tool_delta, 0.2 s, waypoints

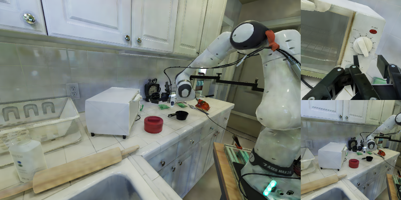R -10 261 858, -98 15 10, 6 -27 96, 36. Camera 399, 2 31 95, 100 -6 0

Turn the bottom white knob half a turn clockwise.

R505497497503501501499
